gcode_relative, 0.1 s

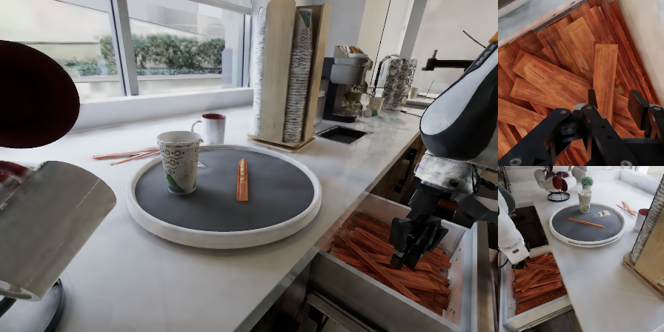R 311 -29 138, 13 25 -96, 67 69 27, 38. Camera 432 448 498, 41 -82 -40, -89 -46 4

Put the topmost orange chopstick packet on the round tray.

G91 G1 X0.5 Y0.9 Z-4.8 A0.0 B0.0 C0.0 S37.6
